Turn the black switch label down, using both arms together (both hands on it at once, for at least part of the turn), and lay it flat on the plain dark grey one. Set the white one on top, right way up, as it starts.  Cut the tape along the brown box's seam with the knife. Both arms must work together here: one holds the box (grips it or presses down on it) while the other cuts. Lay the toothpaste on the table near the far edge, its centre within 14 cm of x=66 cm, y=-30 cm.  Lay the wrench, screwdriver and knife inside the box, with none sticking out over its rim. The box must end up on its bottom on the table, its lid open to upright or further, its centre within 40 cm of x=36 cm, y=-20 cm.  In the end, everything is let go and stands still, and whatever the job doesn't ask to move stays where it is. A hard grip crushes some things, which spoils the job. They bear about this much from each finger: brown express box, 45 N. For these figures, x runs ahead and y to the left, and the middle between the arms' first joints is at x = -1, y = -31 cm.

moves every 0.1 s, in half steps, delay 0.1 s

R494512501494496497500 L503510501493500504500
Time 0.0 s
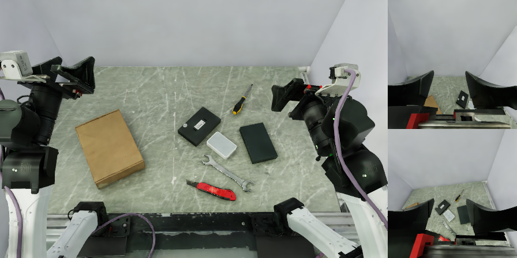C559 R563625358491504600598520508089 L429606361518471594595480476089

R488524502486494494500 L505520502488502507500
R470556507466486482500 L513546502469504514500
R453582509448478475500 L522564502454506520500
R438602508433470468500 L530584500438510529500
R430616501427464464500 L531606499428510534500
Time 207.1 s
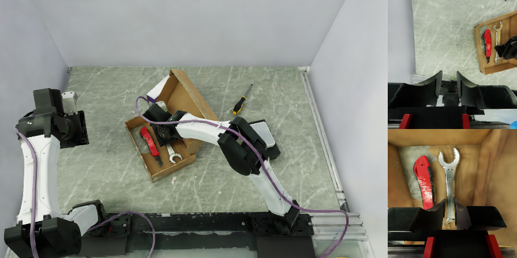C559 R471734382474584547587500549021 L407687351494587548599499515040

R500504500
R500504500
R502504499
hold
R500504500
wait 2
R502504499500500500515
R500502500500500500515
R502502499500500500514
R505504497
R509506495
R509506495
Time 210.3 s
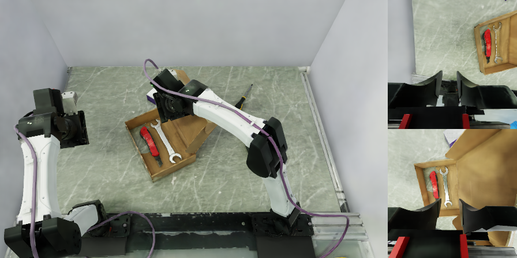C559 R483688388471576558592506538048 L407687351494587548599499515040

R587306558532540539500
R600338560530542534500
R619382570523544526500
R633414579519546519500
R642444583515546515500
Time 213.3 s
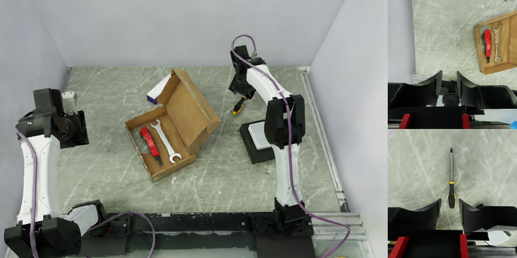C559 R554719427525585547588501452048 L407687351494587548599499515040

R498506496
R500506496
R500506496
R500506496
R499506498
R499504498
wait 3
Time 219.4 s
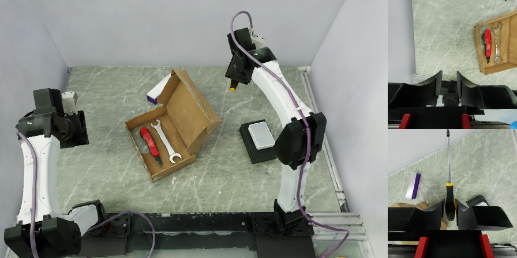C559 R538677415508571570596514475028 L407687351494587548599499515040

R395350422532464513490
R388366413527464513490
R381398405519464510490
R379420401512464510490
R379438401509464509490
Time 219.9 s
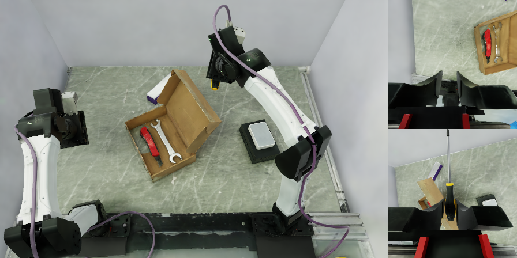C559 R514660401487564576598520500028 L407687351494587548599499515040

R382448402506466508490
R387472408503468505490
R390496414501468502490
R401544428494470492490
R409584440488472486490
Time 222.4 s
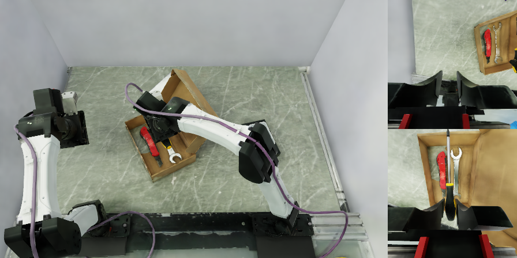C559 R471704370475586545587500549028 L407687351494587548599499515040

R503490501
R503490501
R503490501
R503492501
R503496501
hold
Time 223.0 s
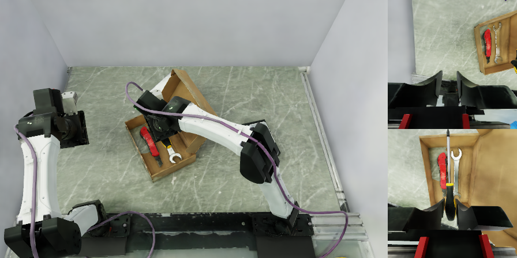C559 R472703370474585546587500549028 L407687351494587548599499515040

R501504502
R501504502
R501504502
R501504502
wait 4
R504514503
R507524505
R516550509
R520566512
R513570516
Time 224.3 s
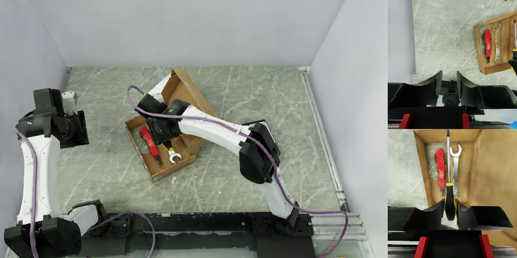C559 R475713369478588543587497550028 L407687351494587548599499515040

R500562521506500508490
R484552522508498511490
R478546518508498511490
R480542518506498511490
R484530513505500509490
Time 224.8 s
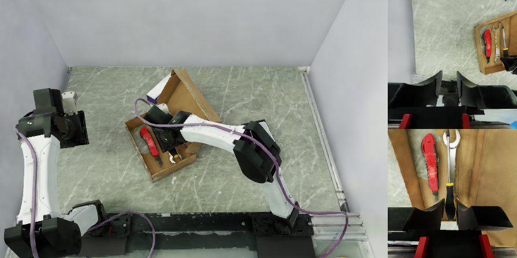C559 R476723370476586545587498550028 L407687351494587548599499515040

R488534511503500505490
R493538508
R495542507
R498546505
R498542505
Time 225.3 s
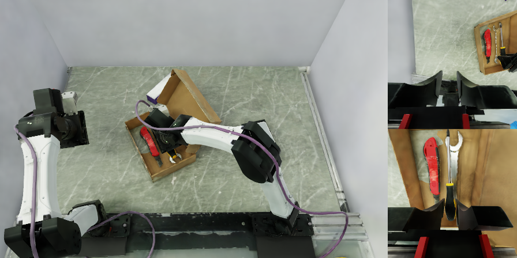C559 R474725371473585546587500550028 L407687351494587548599499515040

R498544505
R500548504
R502552504
R504550503
R503544501
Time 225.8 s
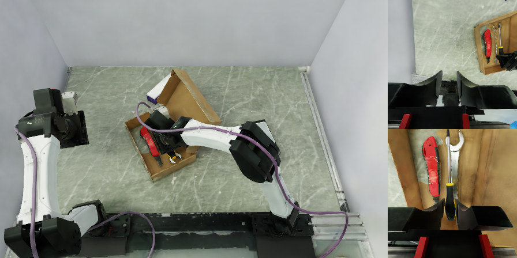C559 R474728371473584546587500550028 L407687351494587548599499515040

R502536504
R502532504
R502532504
R504532503
R504530500
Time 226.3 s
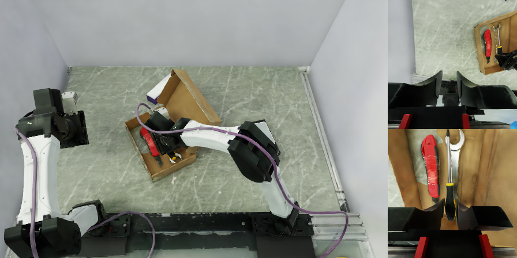C559 R474730371473584546587500550028 L407687351494587548599499515040

R504520500
R503506501
R503506501
R503504501
R503506501
R503504501
R503504501
R503504501
R503504501
R503504501
R503504501
R503504501
R503504501500500500515
R503504501500500500515
R503504501500500500514
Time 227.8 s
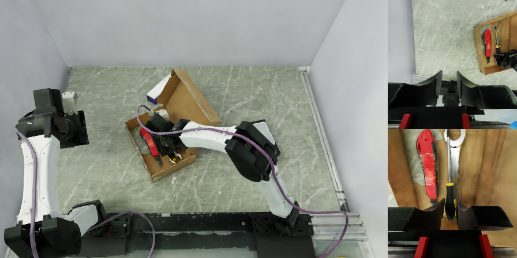C559 R475733371474585546587500550040 L407687351494587548599499515040

R499496498
R491482496
R491484496
R491484496
R492484498
R493484499
R494484501
R494484501
R494482501
R496480500
R496466500
R496450500
R494416501
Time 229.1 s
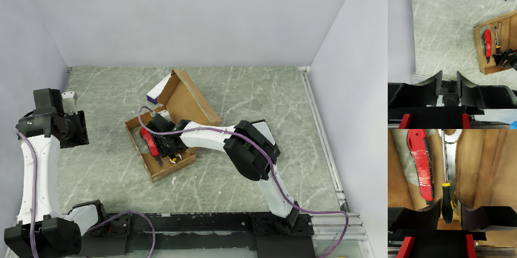C559 R476733372475586545587499549042 L407687351494587548599499515040

R494388501
R497370499
R504364495
R514372488499500498500
R523380483500500496500
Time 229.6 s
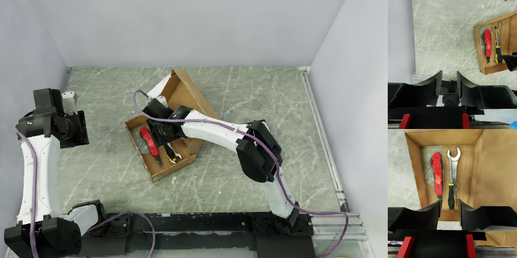C559 R472710374471583548587502549042 L407687351494587548599499515040

R534388475505500497500
R541388471512500501500
R543388470515502503500
R540386477521502505500
R533412485518502504500
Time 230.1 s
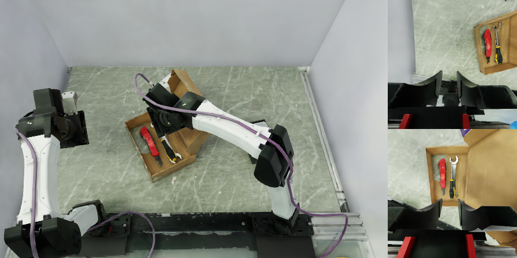C559 R477687369467579552586503550042 L407687351494587548599499515040

R525438491516502500500
R515468499511502499500
R508486502507504496500
R505496504505502497500
R505496504
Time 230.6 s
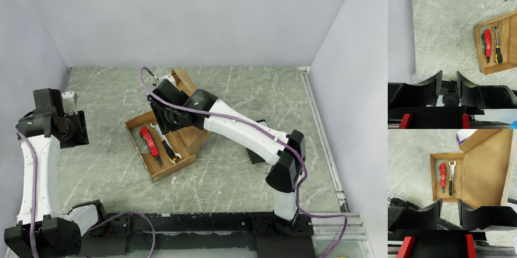C559 R480680367466575556586502550042 L407687351494587548599499515040

R502496504
R502496504
R502496504
R501496502
hold
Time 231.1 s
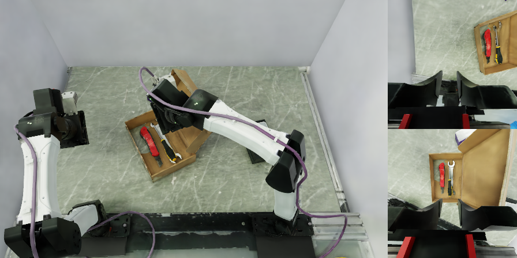C559 R480680368467575557587500550042 L407687351494587548599499515040

hold
hold
hold
hold
hold
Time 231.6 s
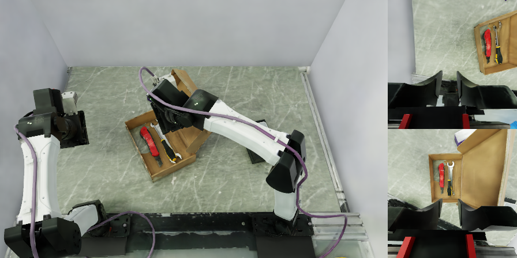C559 R481679368467575558587500550042 L407687351494587548599499515040

hold
hold
hold
hold
hold
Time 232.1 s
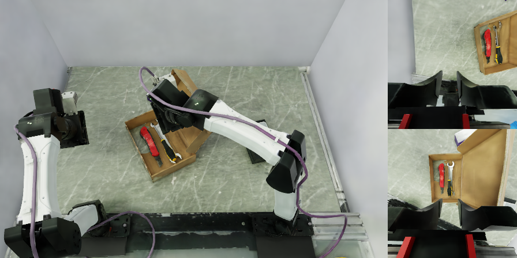C559 R481679368467574558587500550042 L407687351494587548599499515040

hold
hold
hold
hold
hold
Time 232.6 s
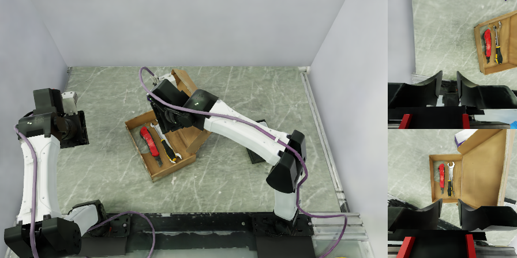C559 R480679368467574558587500550042 L407687351494587548599499515040

hold
hold
hold
hold
hold
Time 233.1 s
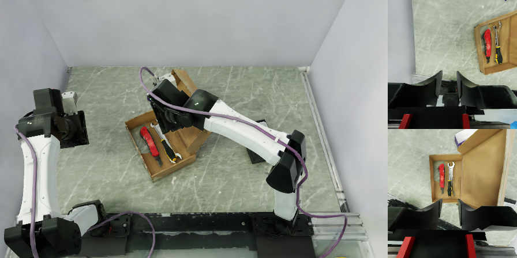C559 R480679368467574558587500550042 L407687351494587548599499515040

done
